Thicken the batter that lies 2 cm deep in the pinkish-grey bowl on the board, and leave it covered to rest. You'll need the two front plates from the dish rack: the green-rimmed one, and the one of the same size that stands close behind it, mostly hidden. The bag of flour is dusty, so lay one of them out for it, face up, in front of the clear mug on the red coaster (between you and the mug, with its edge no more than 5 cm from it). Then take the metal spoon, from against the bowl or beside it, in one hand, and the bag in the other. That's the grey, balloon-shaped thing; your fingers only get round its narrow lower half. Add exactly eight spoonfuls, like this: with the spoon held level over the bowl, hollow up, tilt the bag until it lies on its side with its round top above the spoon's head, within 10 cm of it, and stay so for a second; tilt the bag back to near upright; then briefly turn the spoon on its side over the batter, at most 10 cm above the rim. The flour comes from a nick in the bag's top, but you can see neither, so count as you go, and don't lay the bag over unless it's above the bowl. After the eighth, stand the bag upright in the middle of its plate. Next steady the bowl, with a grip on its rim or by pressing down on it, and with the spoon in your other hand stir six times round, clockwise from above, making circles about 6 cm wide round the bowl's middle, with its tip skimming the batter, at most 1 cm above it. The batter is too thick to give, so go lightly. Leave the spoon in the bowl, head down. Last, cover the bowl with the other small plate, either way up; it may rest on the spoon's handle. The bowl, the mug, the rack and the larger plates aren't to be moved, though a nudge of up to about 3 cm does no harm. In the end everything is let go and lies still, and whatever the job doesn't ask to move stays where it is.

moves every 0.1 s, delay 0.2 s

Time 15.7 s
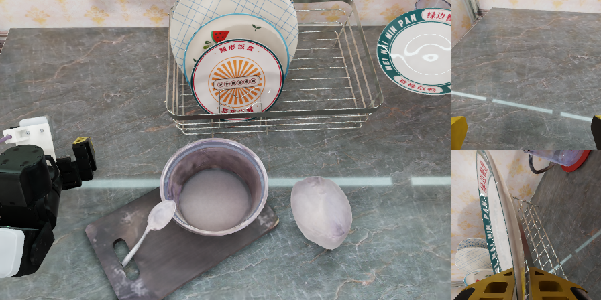C558 R597633368469537588534590474005 L418656349479539590598503522093

R519543511489524510496
R515546514492520507496
R510548516495516504496
R507541514497512501496
R505536513500509499496
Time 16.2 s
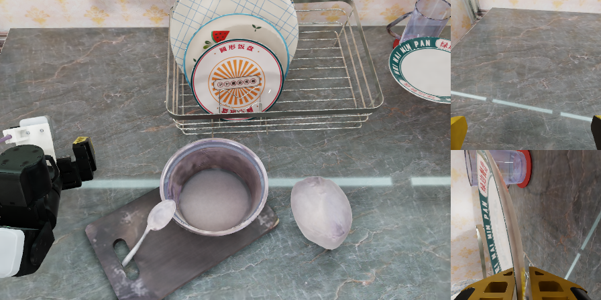C558 R603648371483549585510587452005 L418656349479539590598503522093

R503529512502507497496
R501526512503505496496
R500524510503505495496
R501517507503504495496
R501514506503504495496
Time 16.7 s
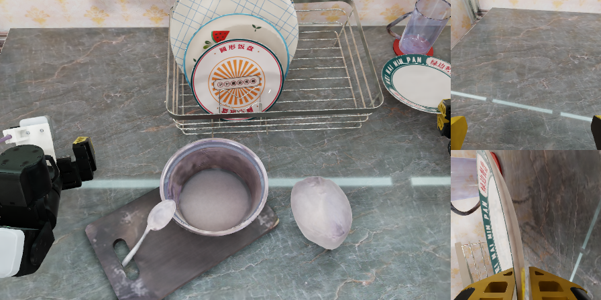C558 R603661375486552584503585447005 L418656349479539590598503522093

R501513505503503495496
R500516504503503495496
R499517504502503495496
R499516503502503495496
R499515503502503495496
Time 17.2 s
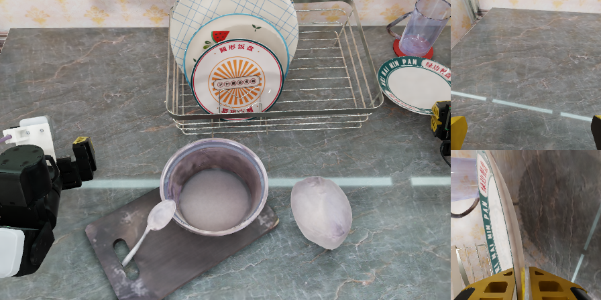C558 R603665377487551585502586448005 L418656349479539590598503522093

R499515503502503495496
R500512502502503495496
R501510501502503495496
R501507500502503495496
R502507500502503495496
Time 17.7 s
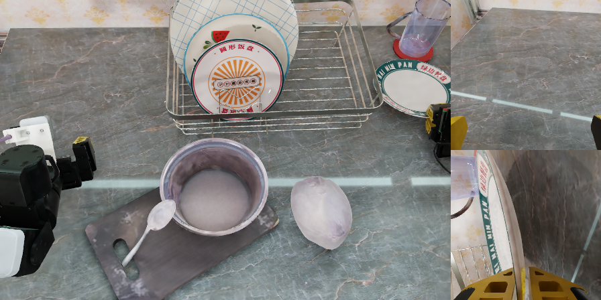C558 R602668378487551585502586448005 L418656349479539590598503522093

R501508500501503495497
R501509499501503495496
R501508499501502496496
R502504500501502497496
R503499502502501497496
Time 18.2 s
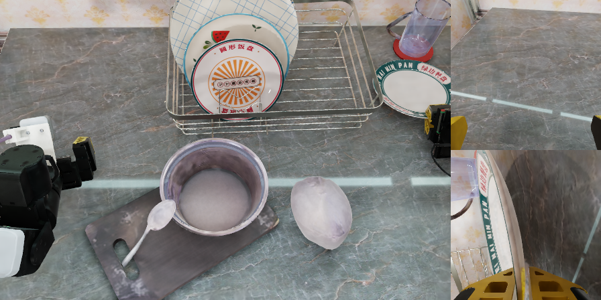C558 R602670378489551585503586449005 L418656349479539590598503522093

R502498501
hold
hold
hold
hold
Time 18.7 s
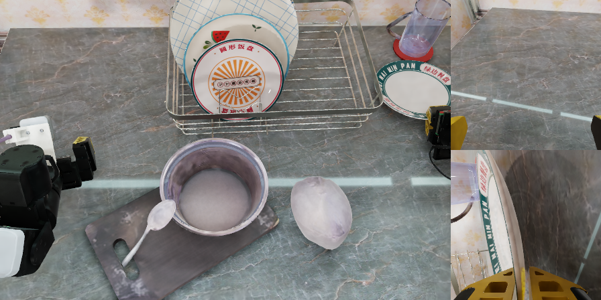C558 R603670378492550586504586450005 L418656349479539590598503522093

R499500500500499500518 L501499499500501498460
R499500500500499501517 L502498498499502496460
R499500499499500501513 L504495497498503492460
R499501497 L505492495498504489476
R499500492 L507489495498505487486
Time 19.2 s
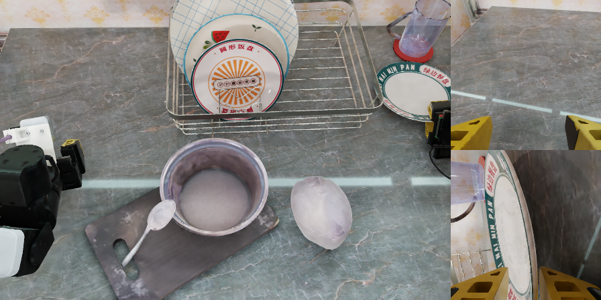C558 R603669378492549587506587451021 L418657349480540589598502521049

R500499488 L509489495497506486500
R500497481 L511491495496507485500
R503489478 L512490496496508485500
R498481472499499501500 L512489497497508484500
R497473470 L512488497497508484500
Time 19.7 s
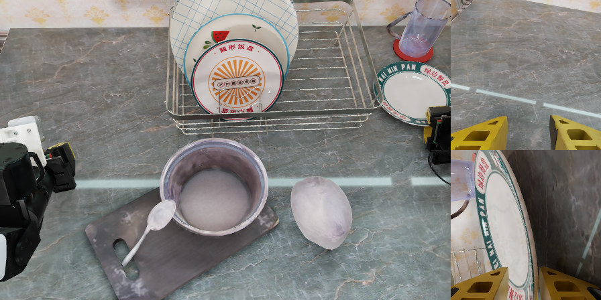C558 R602671375492551586505586449021 L420655346489545588598489517030

R488466472497497501500 L512488497497507485500
R478466474494495502500 L512487497498507487500
R472471474492494503500 L511487498499506488500
R465480472488494504500 L510488498499506489500
R460487470485494505500 L509487499499506489500
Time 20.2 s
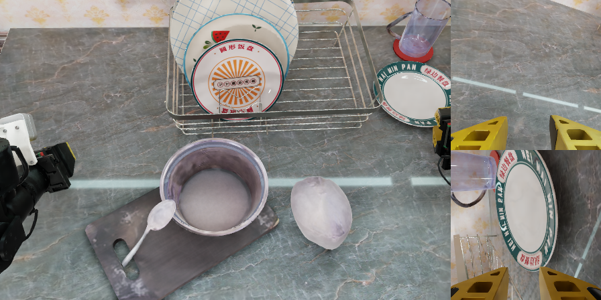C558 R599659368492549587508587451021 L422653344503550587596474512030

R460489469484494505500 L509485499500506489500
R473494473486497504500 L508485500501505491500
R476491474487499503500 L509485500501505491500
R475488474486499502500 L508484500500505491500
R469481474487498501500 L508483500500505491500
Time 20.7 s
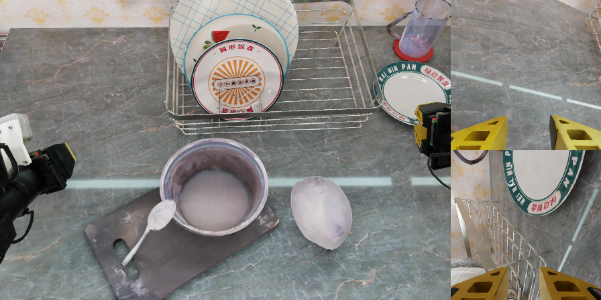C558 R585651361481556581512583445021 L424653343512552585593464509030

R478480480490500501500 L507483500501504492500
R479480480490501500500 L508484499501504492500
R477482477488501500500 L508485498500505491500
R470479474488500499500 L507483499500505490500
R480480478490501499500 L506483500501504492500
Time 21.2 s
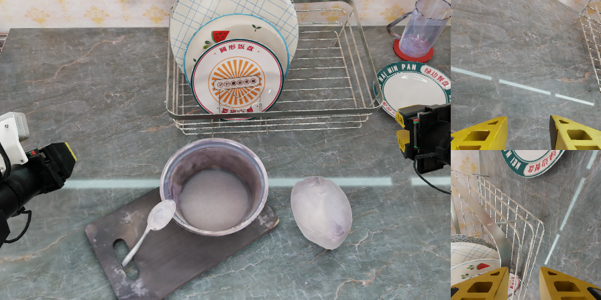C558 R572646355476564574516577439021 L426651342519553583590456507030

R481482477490501498500 L508484499501505492500
R480485475489501498500 L508484498501505491500
R471482472488500497500 L508483498501505490500
R480482476491501498500 L507483499502505492500
R483482475491502497500 L508482499501505492500
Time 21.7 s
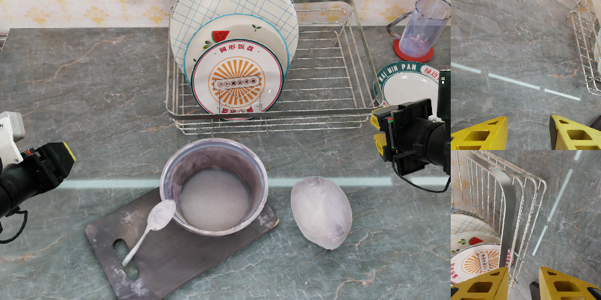C558 R559641349473570566523571434021 L427650341526553581586449506030

R482485473490502495500 L508482499501505491500
R474484470490501494500 L508481499501505491500
R482485475492501496500 L507483499501505492500
R485488475492503495500 L508483498501505492500
R485489474491503493500 L508483497501506491500
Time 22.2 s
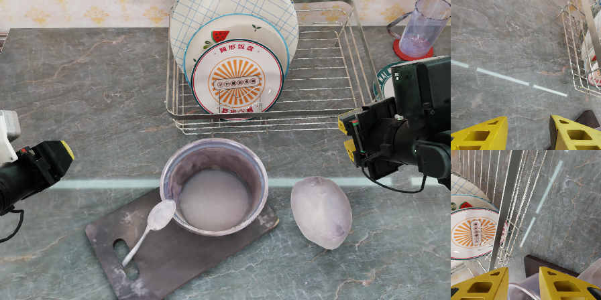C558 R544636342471575559532566432021 L428649340533552579581442504030

R476487471491501492500 L509482497501506490500
R484490477492502493500 L508483498501505492500
R488499478491503491500 L508482498501505492500
R487505476490503489500 L508483497501505491500
R479503473490500489500 L508482496500506490500
